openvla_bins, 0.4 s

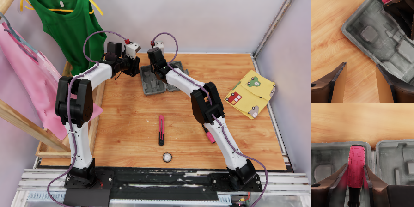R 7 -212 1037, -9 -49 87, 99 -12 4, 22. L -106 -183 981, 52 -24 82, 79 52 -34, 41. Camera 854, -2 -51 -86

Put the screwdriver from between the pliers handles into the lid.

122 129 130 128 124 124 0 128 128 128 128 128 128 120
